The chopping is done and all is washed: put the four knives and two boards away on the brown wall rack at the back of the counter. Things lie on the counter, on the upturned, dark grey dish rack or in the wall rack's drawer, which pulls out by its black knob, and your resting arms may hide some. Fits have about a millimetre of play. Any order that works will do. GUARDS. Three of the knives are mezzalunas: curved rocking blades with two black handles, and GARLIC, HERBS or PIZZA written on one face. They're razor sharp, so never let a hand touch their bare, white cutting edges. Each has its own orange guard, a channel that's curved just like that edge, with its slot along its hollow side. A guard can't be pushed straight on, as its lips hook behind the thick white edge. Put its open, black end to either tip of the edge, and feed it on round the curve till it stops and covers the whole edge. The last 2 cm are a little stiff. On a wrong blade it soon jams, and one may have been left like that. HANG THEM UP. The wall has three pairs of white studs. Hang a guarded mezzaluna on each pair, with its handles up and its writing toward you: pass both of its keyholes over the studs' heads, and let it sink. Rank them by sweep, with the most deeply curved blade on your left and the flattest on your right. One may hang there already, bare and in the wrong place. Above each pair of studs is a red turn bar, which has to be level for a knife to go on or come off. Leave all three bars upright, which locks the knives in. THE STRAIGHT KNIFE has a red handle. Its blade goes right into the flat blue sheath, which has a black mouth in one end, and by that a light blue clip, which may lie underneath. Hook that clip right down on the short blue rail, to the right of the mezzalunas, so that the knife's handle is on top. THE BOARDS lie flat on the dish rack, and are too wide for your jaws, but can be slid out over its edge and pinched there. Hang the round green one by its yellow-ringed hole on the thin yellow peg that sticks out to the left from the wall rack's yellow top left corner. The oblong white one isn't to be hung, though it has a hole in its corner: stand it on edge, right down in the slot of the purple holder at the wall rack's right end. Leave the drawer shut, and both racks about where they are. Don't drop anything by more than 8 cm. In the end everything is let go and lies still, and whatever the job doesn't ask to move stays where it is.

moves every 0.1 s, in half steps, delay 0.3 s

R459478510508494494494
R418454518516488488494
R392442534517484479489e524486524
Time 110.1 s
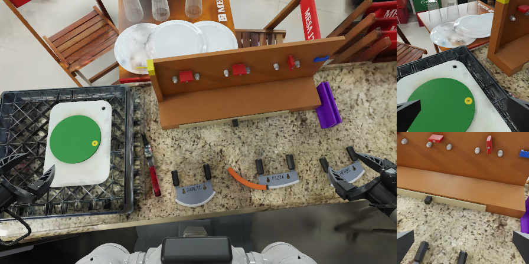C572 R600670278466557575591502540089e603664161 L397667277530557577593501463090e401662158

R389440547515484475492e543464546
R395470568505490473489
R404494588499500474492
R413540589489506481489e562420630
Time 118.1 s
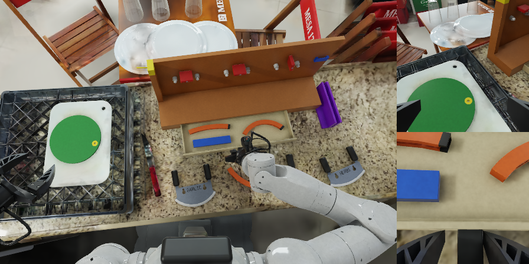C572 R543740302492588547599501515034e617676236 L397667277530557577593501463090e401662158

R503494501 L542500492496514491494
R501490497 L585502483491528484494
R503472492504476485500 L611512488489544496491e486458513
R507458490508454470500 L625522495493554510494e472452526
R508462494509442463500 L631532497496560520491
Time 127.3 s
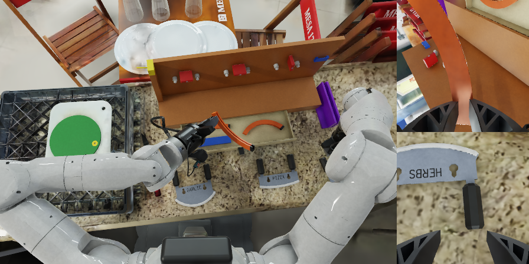C572 R630727298511594468405500468042e582622266 L515682317567530568448584513017e396643257

R577514504502498499500 L458444537571512487490
R538512502 L457440540572512498490
R513504500 L456440538572514504490
R497500503 L455432536571518516490
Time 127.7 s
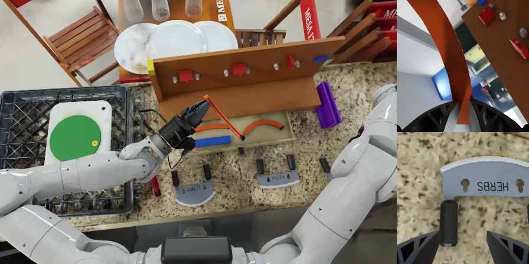C572 R651726301512595470408500462042e592635267 L508666324574480564468572561017e391651252

R496502500 L455434536569518525490
R496502500 L448422535565520536490
L444422532559522546490
L438420528541514536490
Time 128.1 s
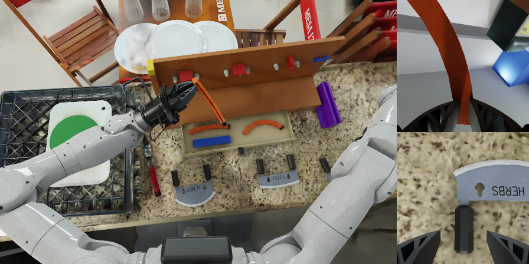C572 R655727302513595471408500462042e594639267 L500655329582459539475536590017e392653254

L442428522525508526490
L468460508513504514490
L493482503
L505500497
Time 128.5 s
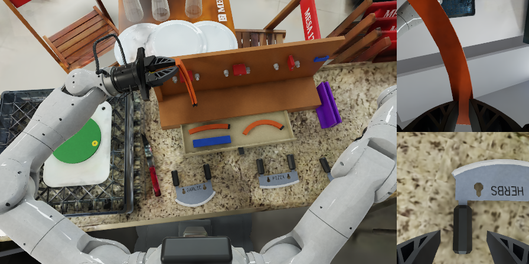C572 R655727301512595470408500462042e594639267 L487640336596476510487490599017e395645256

L504502498
hold
hold
hold
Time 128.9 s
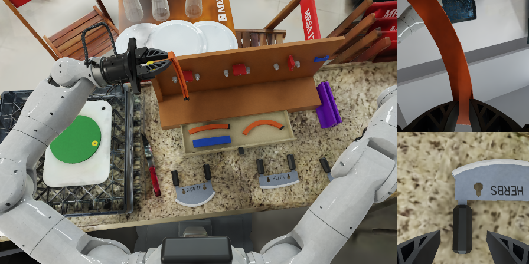C572 R655727301512595471408500462042e594639267 L485636336597479509488486598017e395642256

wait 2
R504526494
R507550486
R507564477
R505562478
R505548482
R506536484
R505524491
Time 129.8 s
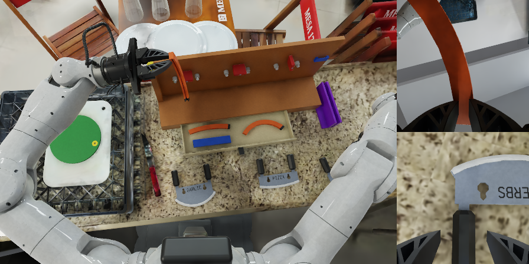C572 R656737299512595471408500462042e596643267 L485636336597479509488486598017e395642256

R504516494
R503508497
R503504497
R501502497499500498460
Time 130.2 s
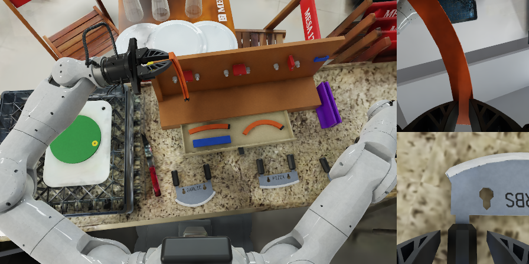C572 R656743297512595471408500462042e597646267 L485636336597479509488486598017e395642256

R502502499499500498460
R502500499499500498471
R502500499500500500476
R502500499500500500476
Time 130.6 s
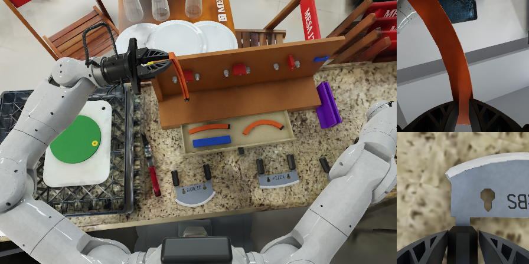C572 R656744297512595471408500462026e597646267 L485636336597479509488486598017e395642256

R502500499500500500476
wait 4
R478462499
R458426500
R428408511502492508490
R409414509501486517490
R398420512502480523490
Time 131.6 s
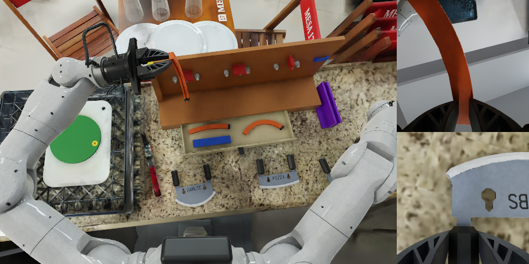C572 R654739296512595470408499462024e595641266 L485636336597479509488486598017e395642256

R396424513504478527490
R392430514504476529490
R390432515505474531490
R389434516508472532490
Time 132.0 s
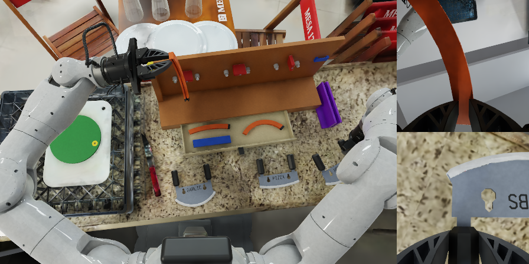C572 R635722298502596472413487452024e588623263 L485636336597479509488486598017e395642256

R389434518511472533490
R387436517513472534490
R385438518515472533490
R382438517517472532490
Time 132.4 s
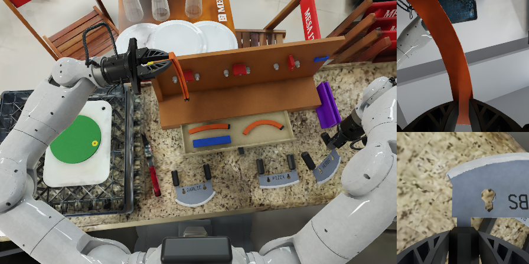C572 R612709301484596475429471436024e584612257 L485636336597479509488486598017e395642256

R382438517517472532490
R382440517520474533490
R382440517521474532490
R383440514523474531490
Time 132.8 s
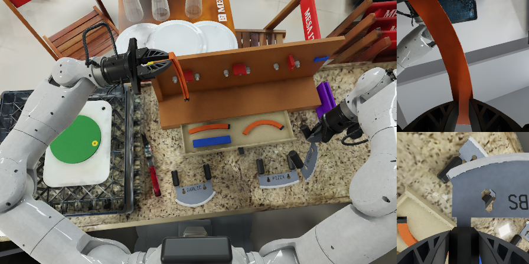C572 R588696304466592480452465420024e582606250 L485636336597479509488486598017e395642256

R381442515523474531490
R382444517525476530490
R381442515527476529490
R383442514527478529490e517502484
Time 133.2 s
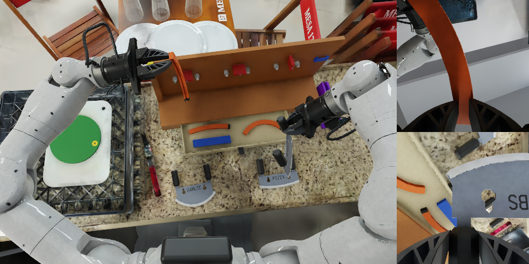C572 R567686307451586485473469409024e583602245 L485636336597479509488486598017e395642256

R381442515526480528490e517504490
R381442513528482527490
R379442514527482525490
R382444512523486520490 L522494501
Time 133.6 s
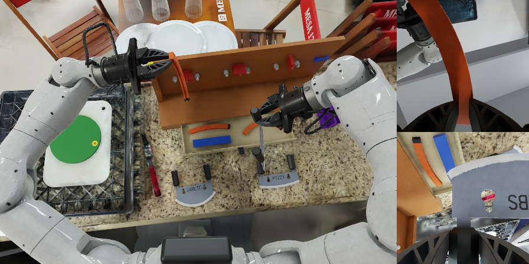C572 R541673311434575491496485401024e584601242 L485636336597479509488486598017e395642256

R382448512521488517490 L543490502
R400458508513492509490 L556486498
R417468507 L557486500500502500490
R456482505 L550486499
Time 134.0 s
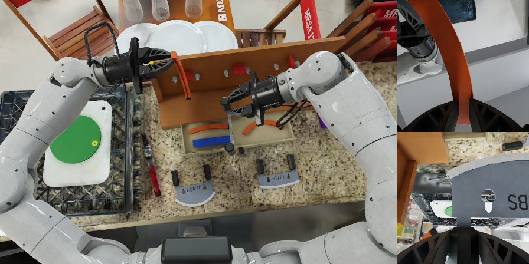C572 R516662315423564497508504400024e583601243 L487636337597479509488486598017e396642257

R485494500e502504504 L542488500
Re510506502 L522490501
R498496501 L508494498
L500496500
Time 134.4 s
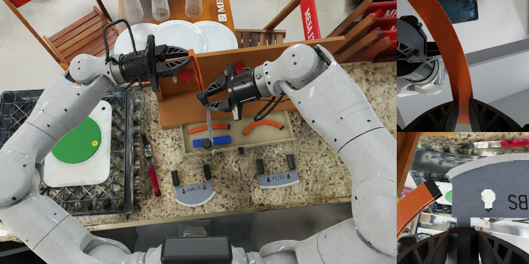C572 R503656316422562497510508401024e578599245 L497634337598479508489487598017e400640260

hold
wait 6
L498506501499502498490
L496512502497502497490
L501520502490502498490
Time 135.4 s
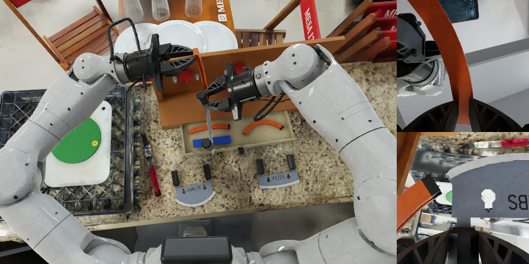C572 R503656316422562497510508401024e579600245 L500633337597479508489486598017e401640261

L503522501487504500490
L504524500485504500490
L504524500485504500490
L505522497487504500490
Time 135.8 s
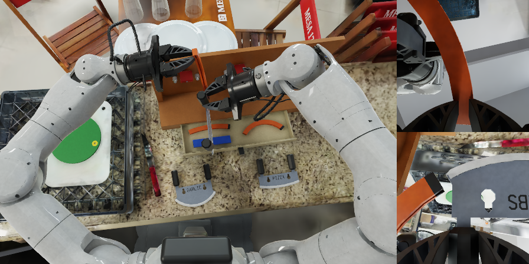C572 R503656316422562497510508401024e579600245 L499635338597478508490490599017e401641261

L505522497489504501490
L505518497489504501490
L505516497491504500490
L505514496494502501490
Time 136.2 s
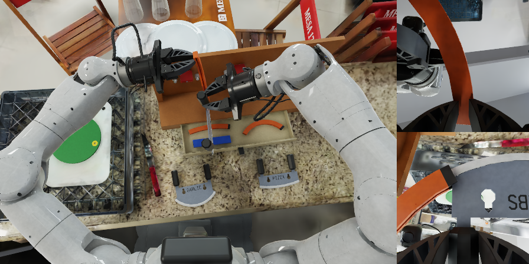C572 R503656316422562497510508401024e579600245 L500638338597478508492500600017e401642262

L505516497492502502490
L504516500491502500490
L503516501491502500490
L504514498
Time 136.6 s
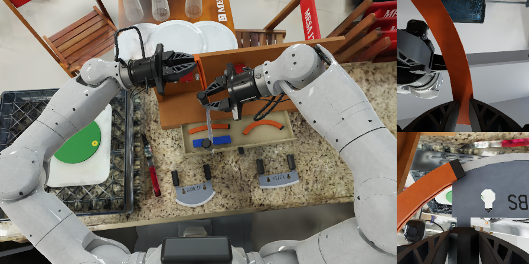C572 R503656316422562497510508401024e579600245 L501641337597478508493505600017e401642262

L502508499
L502506499
L501504497
L501504497
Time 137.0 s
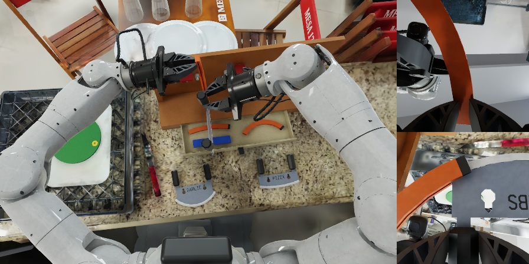C572 R503656316422562497510508401024e579600245 L501642338597478508494509599017e401643263

L502504499
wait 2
L504518498488504497490
L506532495473506495490
L513548490464508494490
L515552484461510496490
L514554478459510497490
L515552475461510496490
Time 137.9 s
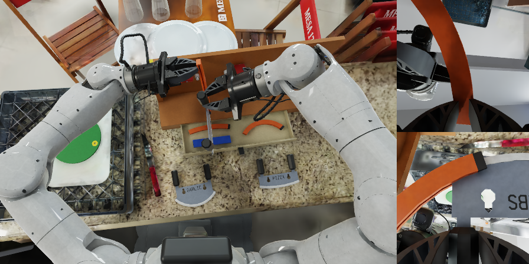C572 R503656316422562497510508401024e579600245 L502647337597477508497522597017e402645263

L514550469459510497490
L515550466459510497490
L513542466466510498490
L512536468469508499490
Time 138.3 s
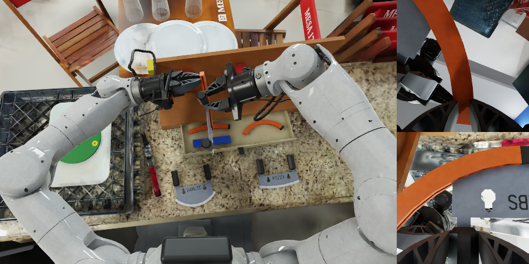C572 R503656316422562497510508401024e579600245 L505657333597476508505550586018e401648263

L510526473475506498490
L508520474479506498490
L504510485488502499514
L502502495497500499507
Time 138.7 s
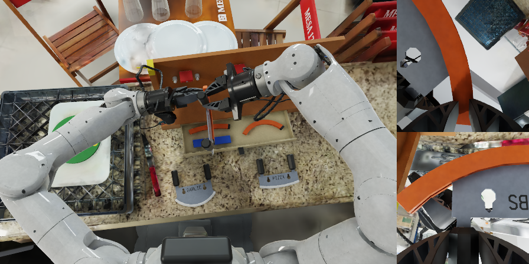C572 R503656316422562497510508401024e579600245 L507665327597477508510568572018e399650262

hold
hold
hold
hold
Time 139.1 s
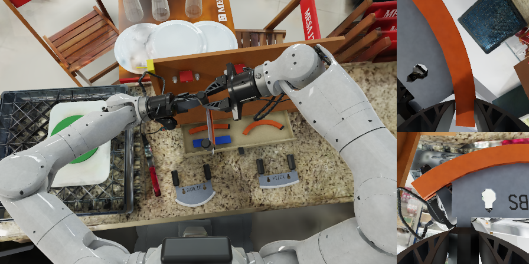C572 R503656316422562497510508401024e579600245 L508667324597477508512574566026e399651261

hold
L500492509507500501500
L499486516513498500500
L498480519521496502500
L495478518523496503500
L497482512514498502482
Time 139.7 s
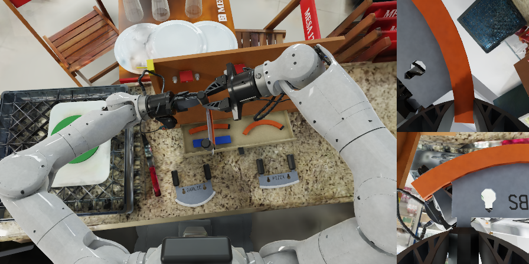C572 R503656316422562497510508401024e579600245 L508667326597477508512572568024e399651262

L498492505506500499482
L501500497500502500492
L504508494494502501500
L506516484484504499500
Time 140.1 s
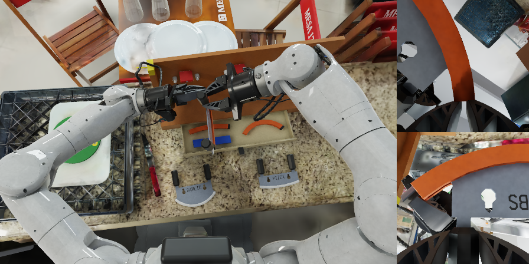C572 R503656316422562497510508401024e579600245 L507663329597477508509564576009e400650263

L507524477478506499500
L505524478480504500500
L503516483484502499500
L504518480485504500500
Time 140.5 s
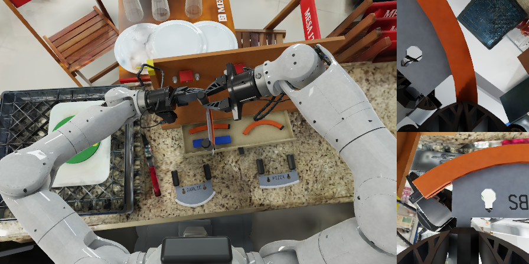C572 R503656316422562497510508401024e579600245 L508665327597476507512569572003e400650263

L506520480486506502500
L507516481489506501500
L506514484491504500500
L507512486494504501500
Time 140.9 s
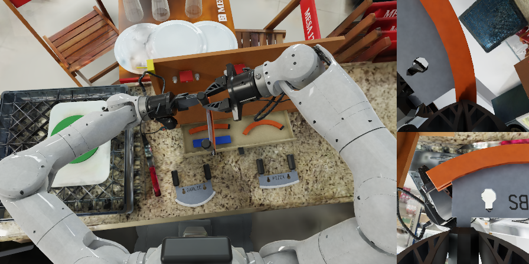C572 R503657316422562497510508401024e579600245 L508667325597476509513575564003e399651262

L504508489
L498502501505500502500
L493496508514498502500
L451508503510500502500
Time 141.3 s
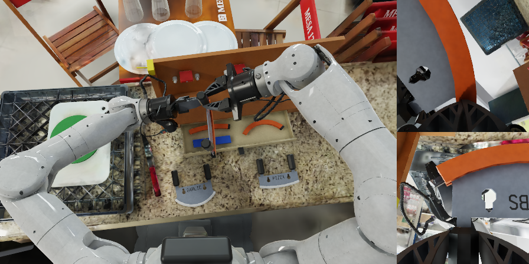C572 R503656316422562497510508401024e579600245 L508668323597476509514579560003e398651261

R498502496 L413520492500502500500
R500504496 L405526495
R501504497 L418524494496498502500
L454514497
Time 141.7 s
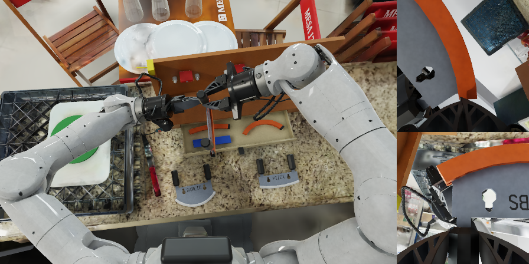C572 R503656317421562498510509401024e579600245 L502669323597476506514575564003e397652260

L483504501
hold
hold
hold
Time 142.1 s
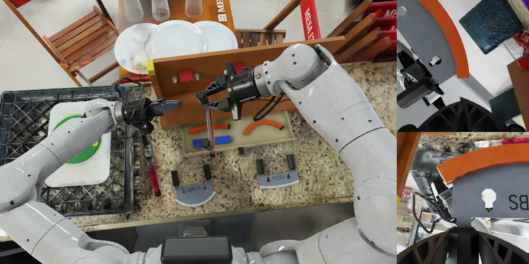C572 R503656316421562497510508401024e579600245 L489673322597477508513577563003e392653254

R531524519498518496490 L487522495483504510505
R561550538499536494490 L473546495467506520505
R578560545498558492490 L480548500452504529505
R579560547499572494490 L493542503442502536500
R575558543502572499490 L502528499441498538505
R573560539501572502490 L504526500441494538500
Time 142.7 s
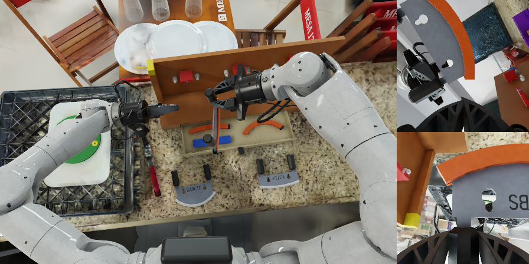C572 R511663322425564512491508401024e581600242 L486679321599488508507588547006e391651252

R571560540503572507490 L507522497442490536506
R569560541507572510490e524512495 L512526497441488538500
R571562544511570515490e529524520 L511526495443484539505
R567564546514566520490 L512526497444478541500
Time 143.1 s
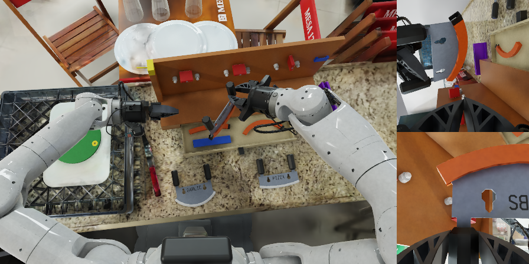C572 R525673332440564547446510417024e584597233 L486687322598517509483598507010e390644250

R570570551515562522490 L510528498447472542505
R570572560516558521490 L510532498448470544500
R550558561510534513490 L511532495449466543505e569442512
R530540556503512505490 L510532498454462543500e560462512
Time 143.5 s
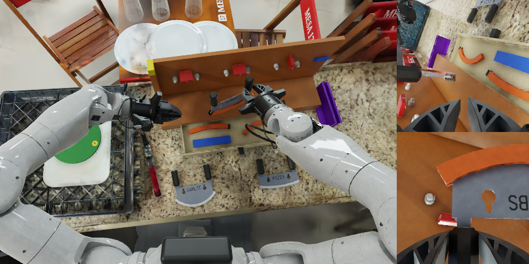C572 R544686346472550582407507463024e588602239 L488694322587549508459579454018e401624253

R515512537 L517528494458458539505
R503502512 L516532497461456540500
L515532495464452541505
L516534497468450541500
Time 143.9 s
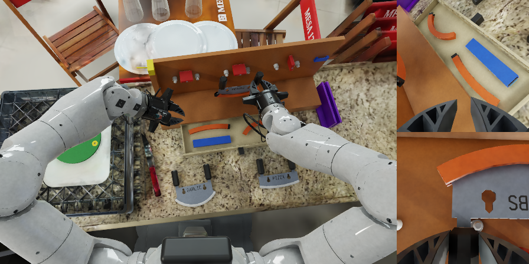C572 R554696357487544589401501485024e589611252 L489702322565576507460541418024e417611256

L518536496474448543500
L518538496478446543500e587506526
L522544494482446541500e584518530
L525548497485444540500
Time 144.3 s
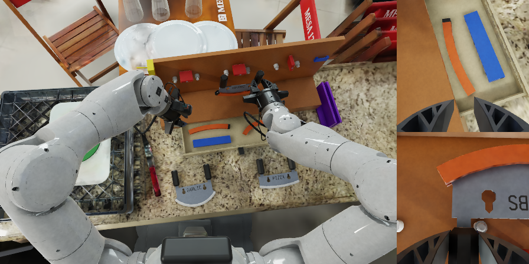C572 R554696358487543589401501485024e589611253 L491709321536593504490509401029e434606259

L525558497492462530500
L525564497498480519500
L511542495498490510500
L506516495
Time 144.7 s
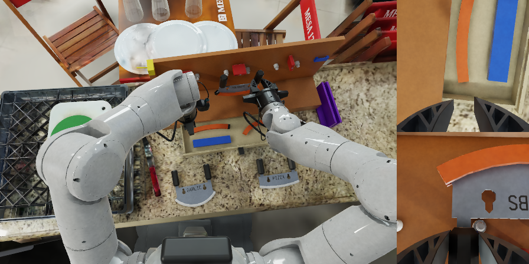C572 R554696358487543589401501485024e589611253 L495717321506600502530500405029e452609265

hold
hold
hold
R502484508504500500490
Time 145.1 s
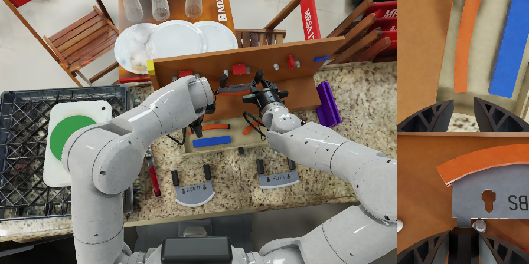C572 R554696358487543589401501485024e589611252 L497724321500600501536501407029e458614268

R501466517507500501490
R497460528
R495464533
R495480531
R495494527
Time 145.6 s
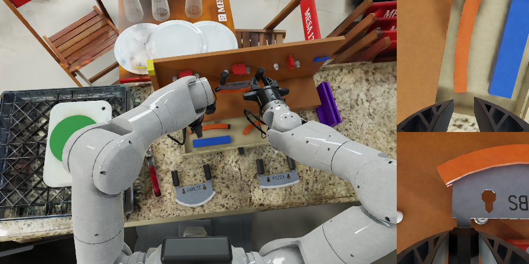C572 R554694359487541590401501485024e589611252 L497724321500600501536501407029e458614268

R496504520
R497502517
R498500514
R499500512
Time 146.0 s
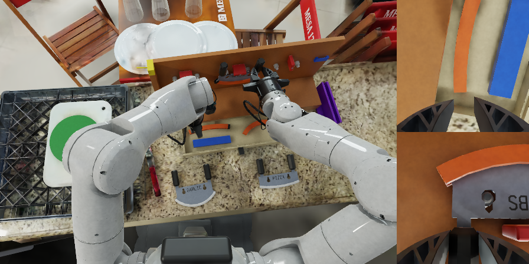C572 R553689366487540591401500485024e588612254 L497724321500600501536501407029e458614268

R498500510
R497500508
R497500503
hold
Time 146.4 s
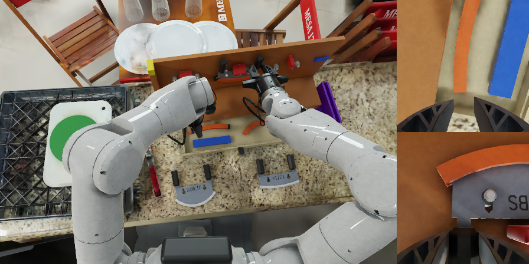C572 R553689368487540591401501485024e587612255 L497724321500600501536501407029e458614268

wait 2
R498500501
R498502501
R497506499
R499510498
R501514497
R500516496
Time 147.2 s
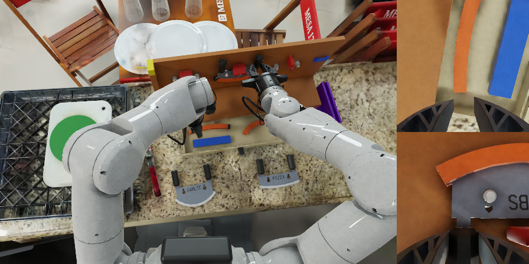C572 R552690369487540590401501485024e586613256 L497724321500600501536501407029e458614268

R500512496499500498514
R500512496497498499512
R500510496497498499510
R504508498
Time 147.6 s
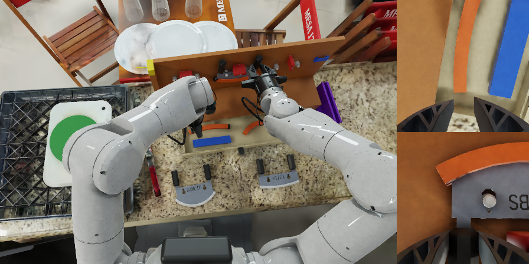C572 R552691369487540591401501485024e586613257 L497724321500600501536501407029e458614268

R505508497
R505508496
R504504494
R503500492
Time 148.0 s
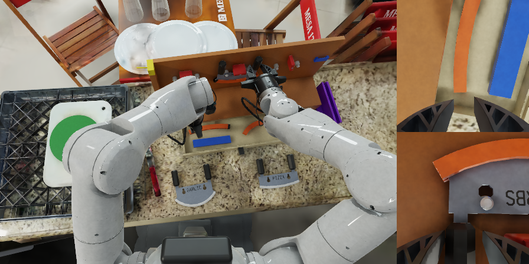C572 R552691369486540591401501484035e586614257 L497724321500600501536501407029e458614268

R505484467
R509474443
R475474456500500500477
R443480476500502500477
